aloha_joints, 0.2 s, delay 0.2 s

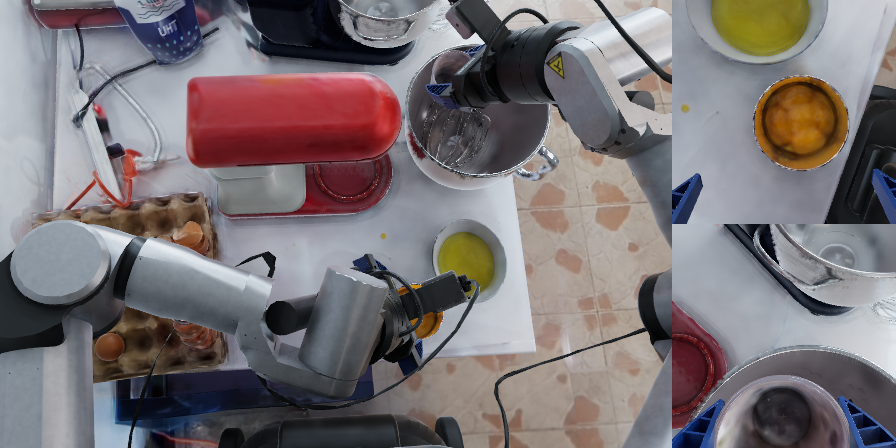R joints -62 -55 38 -70 99 -65 70, 574 -214 237, 43 36 -83, 64 -77 0, 68. L joints -85 26 -83 -116 -121 -68 -133, 246 -114 164, 13 -34 -93, -94 -34 -1, 101. Camera 188 -21 1005, 22 -1 -98, -7 -100 0
[-1.485, 0.461, -1.448, -2.026, -2.114, -1.194, -2.315, 0.99, -1.081, -0.963, 0.662, -1.222, 1.733, -1.131, 1.224, 0.67]

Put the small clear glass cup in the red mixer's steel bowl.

[-1.467, 0.405, -1.481, -1.959, -2.124, -1.172, -2.283, 1.00, -1.081, -0.963, 0.662, -1.222, 1.733, -1.131, 1.224, 0.54]
